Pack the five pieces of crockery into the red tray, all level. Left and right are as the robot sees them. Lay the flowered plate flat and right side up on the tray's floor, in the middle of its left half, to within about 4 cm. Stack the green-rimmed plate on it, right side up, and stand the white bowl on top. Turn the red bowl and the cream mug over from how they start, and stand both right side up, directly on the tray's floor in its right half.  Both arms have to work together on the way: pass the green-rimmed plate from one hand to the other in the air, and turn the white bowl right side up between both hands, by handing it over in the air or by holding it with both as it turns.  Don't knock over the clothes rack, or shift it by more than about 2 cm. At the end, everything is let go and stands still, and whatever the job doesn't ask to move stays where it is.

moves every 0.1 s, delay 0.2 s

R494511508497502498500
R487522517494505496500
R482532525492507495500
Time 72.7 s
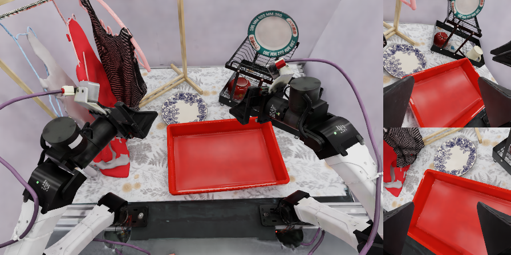C559 R535631347444538574582536544091 L463615335550506587578453459092

R485525520494507496500
R486523523495509497494
R486519524496510498494
R481520528496511498495
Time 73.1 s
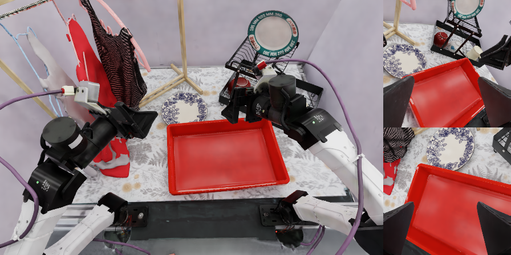C559 R530643352450551570587533537090 L463615335550506587578453459092

R484515525497509498500
R484513526498509498495
R483507527499510499495
R478508532499511499500
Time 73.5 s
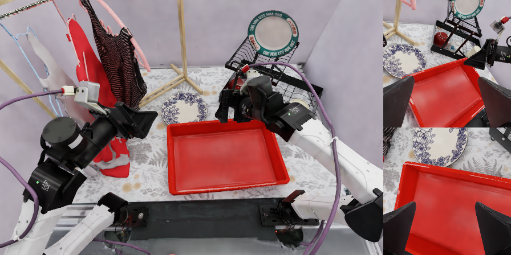C559 R527654357459561568591530528085 L463615335550506587578453459092

R480503527500509500500
R481506527500509500500
R481506527500510500500
R477509532499511499500
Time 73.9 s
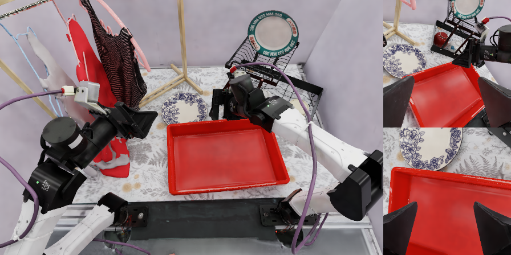C559 R522661363466567566594527521081 L463615335550506587578453459092

R480506526500509499500
R481509526499509498492
R482510525498510498492
R478513530497511497494
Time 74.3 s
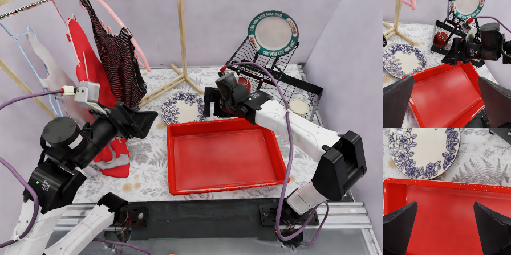C559 R517669369473572564596524513080 L463615335550506587578453459092

R483513522497509497500
R487518519495509496500
R489519520495509495500
R485520527495510495500
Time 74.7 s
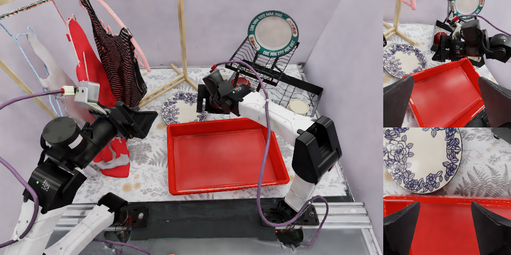C559 R512676377480576562598521506074 L463615335550506587578453459092

R488528530494510494500
R494533528493510493500
R499530525494510494500
R502518520497508495500
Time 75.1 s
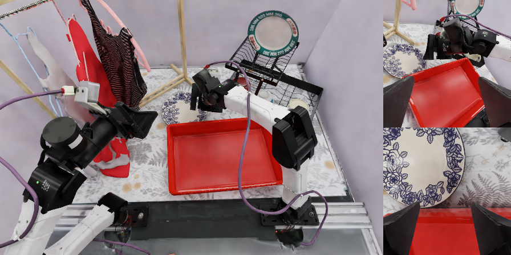C559 R506686385488582557599516498074 L463615335550506587578453459092

R504513518498508496500
R506508519499508496500
R506508521499507496500
R507510518499507496500
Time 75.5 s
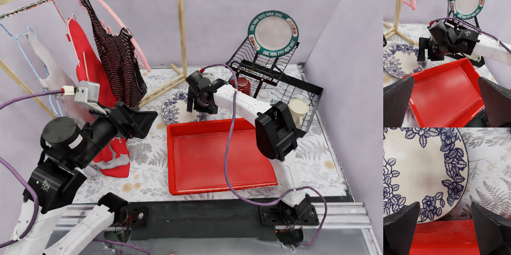C559 R504694390493585553599513493074 L463615335550506587578453459092

R508510514499506496500
R508506511499506496500
R507502511500505497500
R506501512501505497500
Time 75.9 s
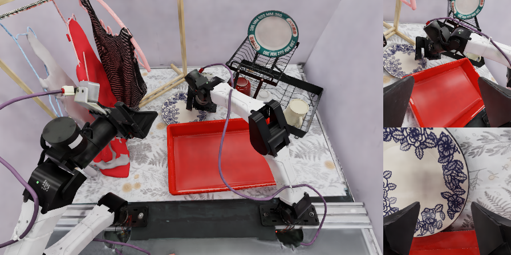C559 R504698393496586551599511491074 L463615335550506587578453459092

R507502511500505497500
R507504511500505497500
R507502510500505497500
R507500507501505497500
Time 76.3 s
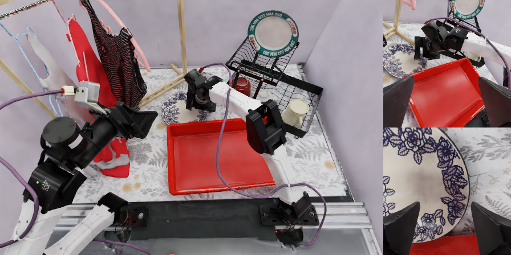C559 R504700395497587550599510490074 L463615335550506587578453459092

R507497506501505498500
R506495505502504498500
R506495505502504498500
R506495506502504498500
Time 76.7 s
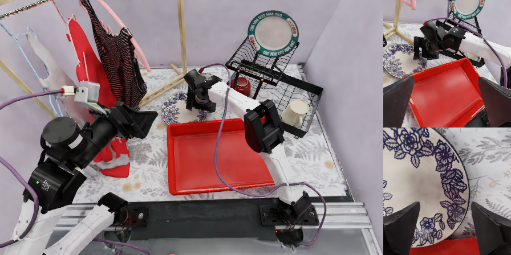C559 R504701396498587549599509488074 L463615335550506587578453459092

R505495505502503498500
R504497504501503499500
R503501502
R502503500
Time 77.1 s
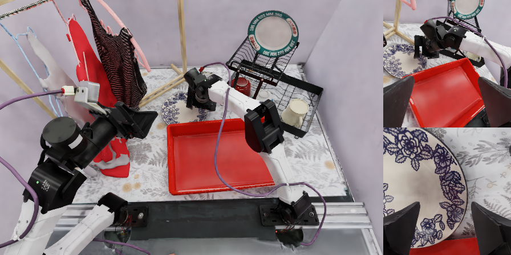C559 R505699397500586551599508486074 L463615335550506587578453459092

R501503499
hold
hold
hold
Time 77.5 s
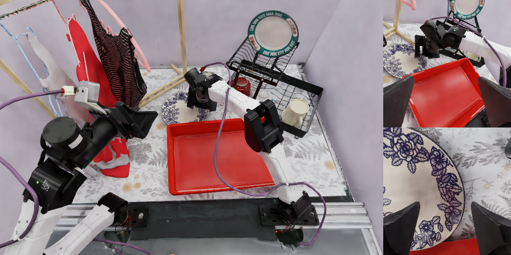C559 R506700397502587550599507485074 L463615335550506587578453459092

R500505497
R500510494
R500515495
R499516496
R495511500503499502500
R494511502503499502500
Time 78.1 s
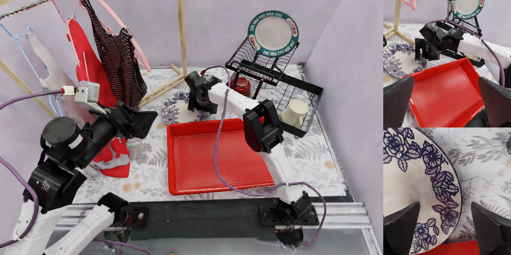C559 R507704396503588548599505484074 L463615335550506587578453459092

R495508501503499502500
R495503502502499502500
R490502501
R484501501
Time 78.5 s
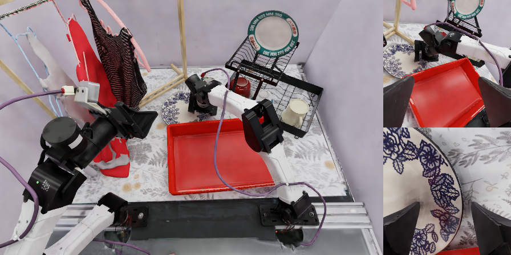C559 R507707396502587549599506484074 L463615335550506587578453459092

R485501501
R483500502
R483500498
R481499497
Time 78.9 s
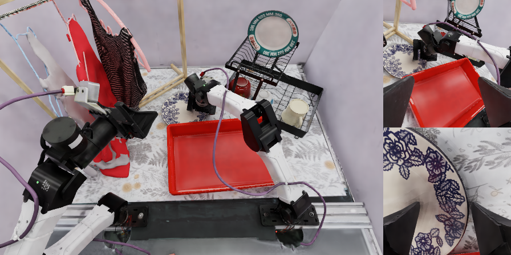C559 R505708398502587550598508484074 L463615335550506587578453459092

R484500495
R486501493
R484501494
R481500495
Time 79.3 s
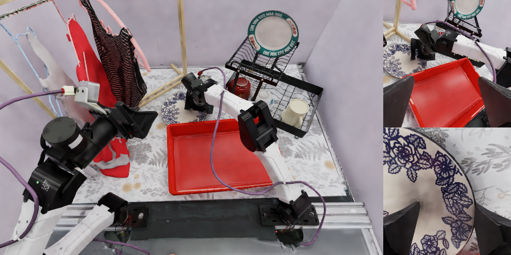C559 R503708399502586550598507483074 L463615335550506587578453459092

R478500495
R479500494
R482500493
R485500493
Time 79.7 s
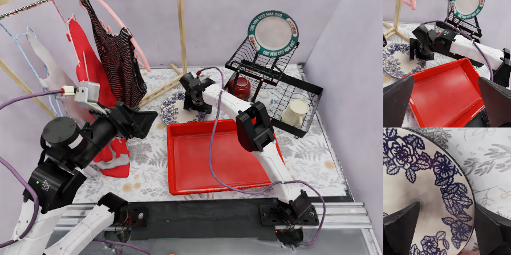C559 R502708400504587550598506483074 L463615335550506587578453459092

R486500494
R487500494
R487500494
R487500494
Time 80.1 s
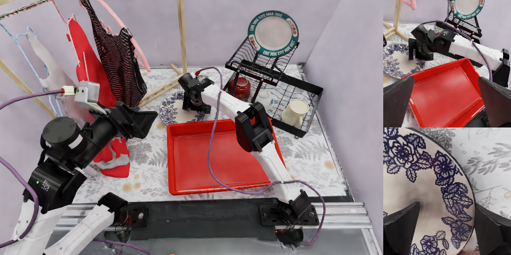C559 R501708399504586550598506483074 L463615335550506587578453459092

R489500496
R493500498
R497500500
hold
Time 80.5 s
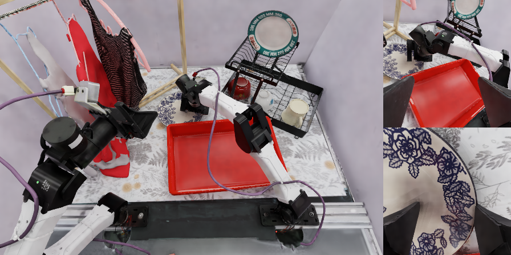C559 R498708398503586550599506484074 L463615335550506587578453459092

hold
R503489501500500502494
R507479500500500503494
R510471500501500505491
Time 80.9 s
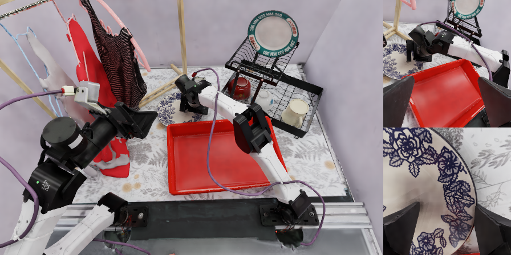C559 R497708397502586550599506485073 L463615335550506587578453459092

R514464500502500507495
R515464499503500512488
R516466503505500516491
R517471506507501519486
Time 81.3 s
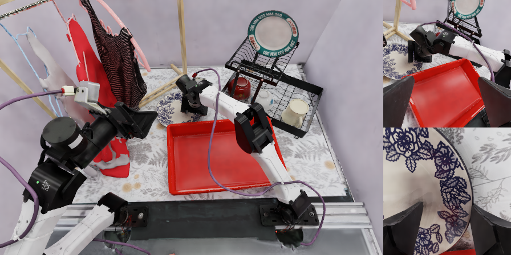C559 R498707395499588548599509485064 L463615335550506587578453459092

R516477509507501521491
R512480509508501521486
R508480509508500521491
R505478510508500518494
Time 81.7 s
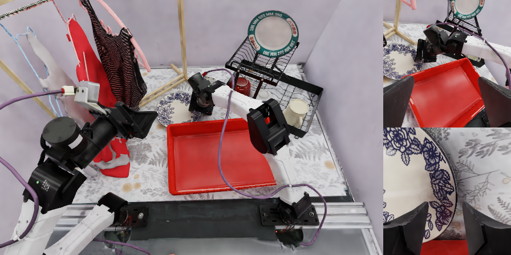C559 R503704394487586549596524485048 L463615335550506587578453459092

R505476509508500518491
R507475509508501518491
R508477506507501516493
R507478507507501512500
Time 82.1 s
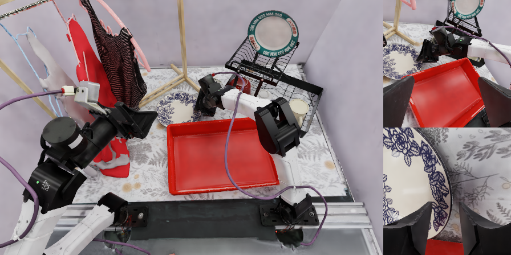C559 R504704394473582551591539485036 L463615335550506587578453459092

R504478508507501508500
R503479506506501505500
R505481504504501503500
R507483503504501502500
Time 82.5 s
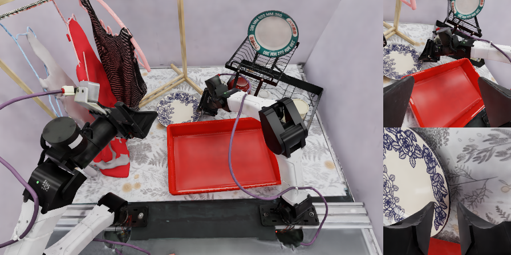C559 R505703395466578553587547486033 L463615335550506587578453459092

R507485503503501501500
R507490503
R504497502
R502504499
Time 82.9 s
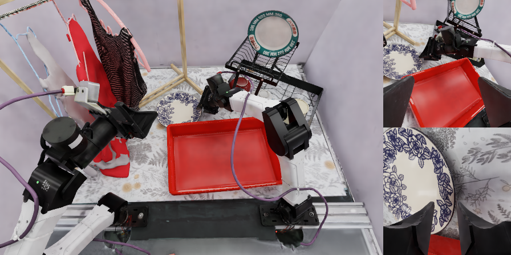C559 R506698396464575556585550487033 L463615335550506587578453459092

R501506498
R500505498
R500505498
R500504498
R500504498
R500504498
R500504499
R500504499
R500504499
R500504499
R501504499
R501503499
R500503499
R500503499
R500503500
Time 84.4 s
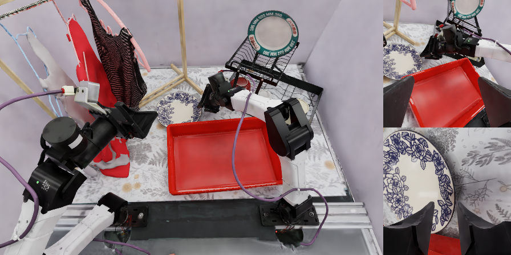C559 R507697396465575556585551487033 L463615335550506587578453459092

R500502501
R500502500
R498505502500497500500
R496508504500495500500
R493511506500493500500
R491510508501492501500
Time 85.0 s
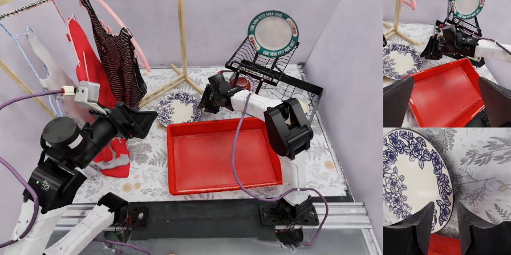C559 R507699396465576555586549487033 L463615335550506587578453459092

R487507510503494502500
R484505511504496503500
R484501513505498504500
R485500513505499503500
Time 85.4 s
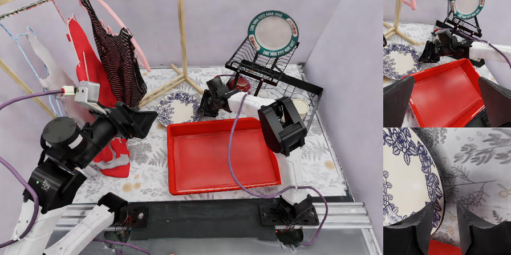C559 R506706395463579550588547490033 L463615335550506587578453459092

R489498510505500503500
R492498508504500502500
R493498505503500501481
R494499504502500501481
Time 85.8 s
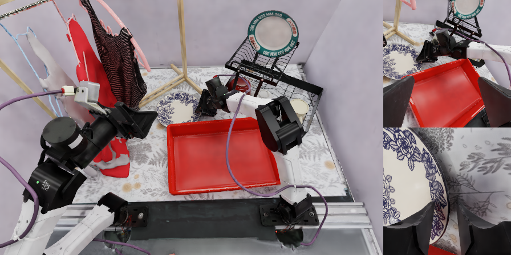C559 R504707397461576551587549492033 L463615335550506587578453459092

R494498504502500501486
R498500503501501499495
R498500503501501499495
R498500503501501499495
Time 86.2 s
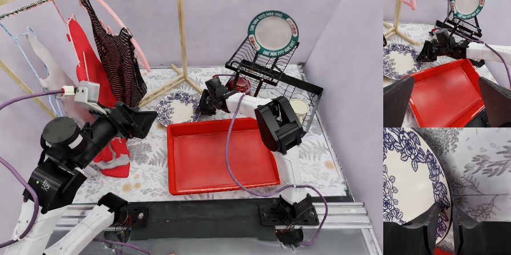C559 R503707397459575552586551493019 L463615335550506587578453459092

R498494502501501501490
R499488501501501503490
R496481501501505502490
R493475502501509500490
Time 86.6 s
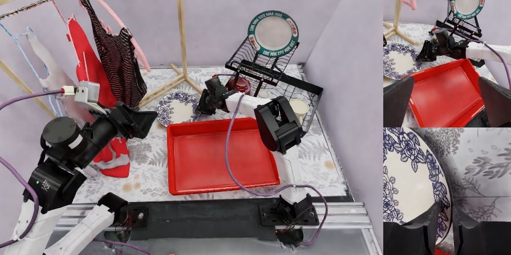C559 R502707398459575552586551493018 L463615335550506587578453459092

R491469503501513498490
R489464504501516497490
R491463502501518497486
R495465502500520497487
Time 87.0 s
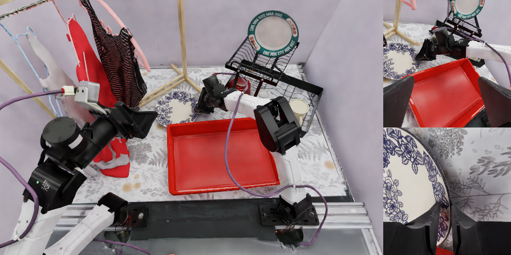C559 R500703399463576554585551488015 L463615335550506587578453459092

R502460497500523498488
R507453493501525500489
R512445487502528503491
R516432483504530505491
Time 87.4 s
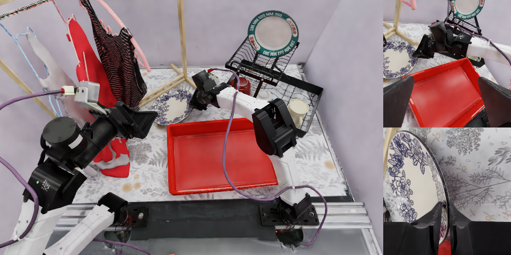C559 R494695398474577558584548474010 L463615335550506587578453459092

R518418482506531507491
R518428488507525506493
R518426488507525507495
R519427487507526508500
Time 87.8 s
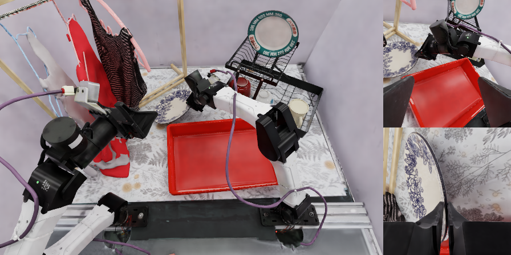C559 R494686393485577562577549459006 L463615335550506587578453459092

R514414485510529511500
R511418489511523512500
R506422497513517513497
R504430504514511515497
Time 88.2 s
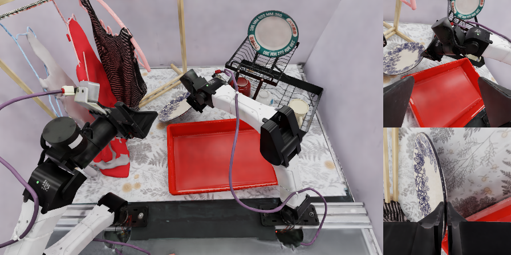C559 R498679387501579562570544444004 L463615335550506587578453459092

R504438509514509513497
R503441510514507513497
R502442510513507513497
R501443509513506513497
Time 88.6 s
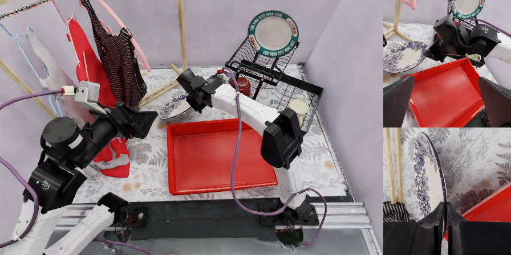C559 R499675385505578562566545439004 L463615335550506587578453459092

R500450509512504511497
R499463507509502508497
R497479506506501505497
R496495505502500502497
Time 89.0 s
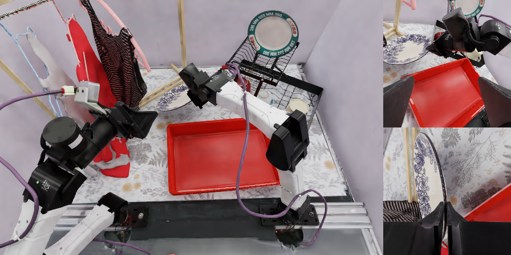C559 R499664386502573568559554440004 L463615335550506587578453459092

R496506503
R498510501
R498510500
R498510500
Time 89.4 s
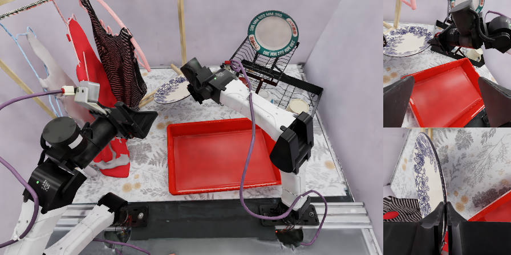C559 R499658387499569572556560443004 L463615335550506587578453459092

R498510500
R498510500
R499510500
R499508499
R500504499
R500502498
R500501498
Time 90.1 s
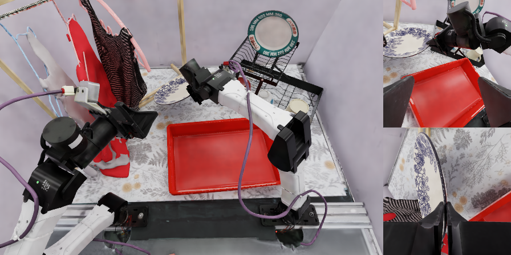C559 R498660387500570571557559442004 L463615335550506587578453459092

R500501498
R500501498
hold
R505500490501492503497
R509499482502485506497
R514498474503478509497
R516484472505475512497
R509470477509474517497
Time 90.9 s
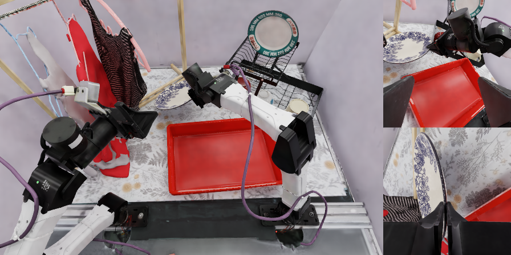C559 R500666384496572569561556444004 L463615335550506587578453459092

R503465479511472520497
R500471476511471520497
R500479472509469518497
R504488466508469516497
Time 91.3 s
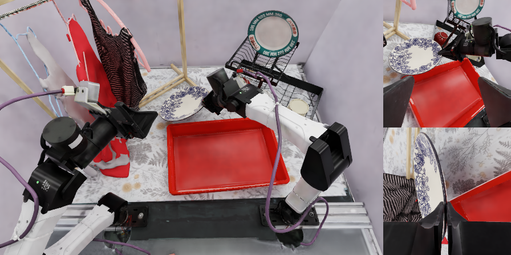C559 R509663375472569567565565460004 L463615335550506587578453459092

R507491461507468516497
R501490468507474514497
R502491466507475513497
R503493465507475513497
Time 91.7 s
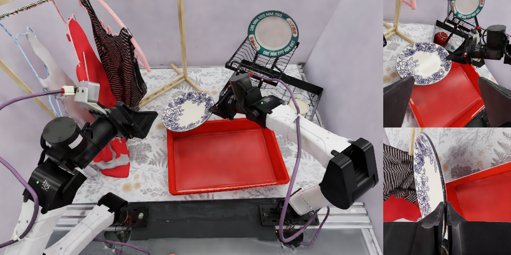C559 R517664366453565560566571475004 L463615335550506587578453459092

R508499460506475513497
R515503456505475512497
R514504454505474512497
R512505452505473513497
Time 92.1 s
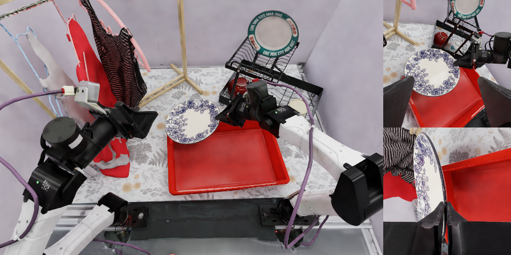C559 R523666359441560555564576487004 L463615335550506587578453459092

R509513454504473512497
R507521455503474512497
R501519463502478510497
R496526470501482509497
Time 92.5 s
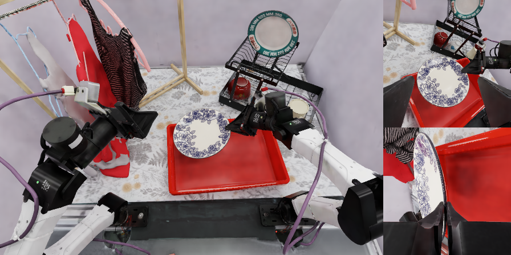C559 R530670350431554548561579499004 L463615335550506587578453459092

R491530477501485509497
R490528481501487509497
R491532484499489508497
R492531485498490508497
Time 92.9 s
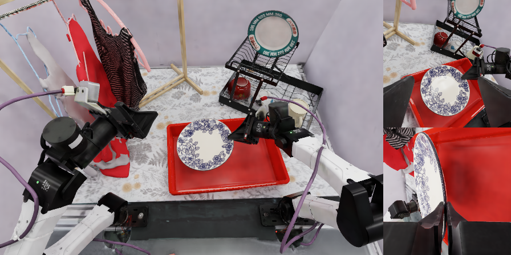C559 R531678347427552544560580505004 L463615335550506587578453459092

R492531486498491508497
R492530484498491508497
R492522483498491508497
R493517483498491508497
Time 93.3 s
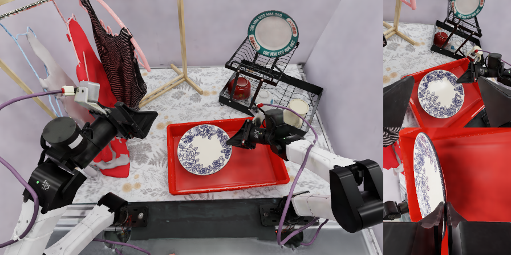C559 R531689347426552543560580506004 L463615335550506587578453459092

R492513483498491508497
R493514482497491508497
R493515480496492508497
R494514479495492507497
